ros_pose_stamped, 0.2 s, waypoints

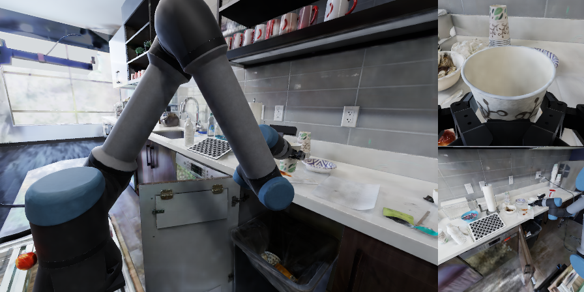R 696 -65 106, 91 18 -38, 19 -98 1, 73. Camera 18 -424 294, 63 75 -22, 77 -64 3
pose: {position: {x: 0.6962, y: -0.0651, z: 0.1056}, orientation: {x: -0.825, y: -0.082, z: -0.557, w: 0.052}}
gripper: {position: 0.0730}

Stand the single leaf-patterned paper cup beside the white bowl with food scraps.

pose: {position: {x: 0.6853, y: 0.0475, z: 0.1056}, orientation: {x: -0.811, y: -0.171, z: -0.548, w: 0.112}}
